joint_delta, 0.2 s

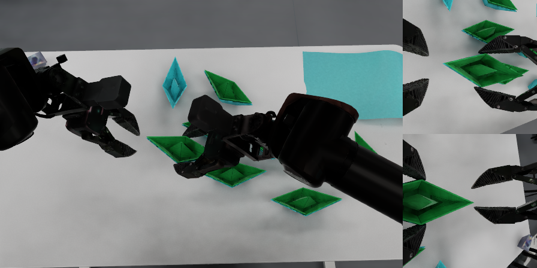R joints -53 -36 65 -106 -42 49 22, 448 55 114, 16 68 -71, 97 -24 -1, 67. L joints -83 55 -94 -99 30 26 -57, 463 155 131, -4 -46 -89, -99 10 -1, 37. Camera 152 1 857, 42 1 -91, 1 -100 0

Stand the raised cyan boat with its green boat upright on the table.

R492474480553502478522497 L544520542499603540610501
